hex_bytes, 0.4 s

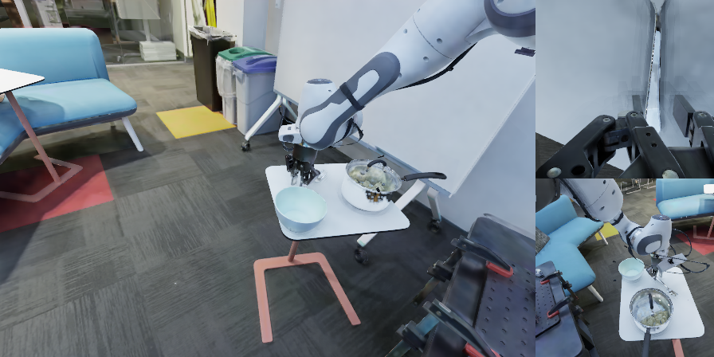R 157 538 696, 1 100 -1, 64 -1 -77, 31. Camera 561, 6 60 80, 99 -10 0

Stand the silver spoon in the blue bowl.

7FD804856800800800A28
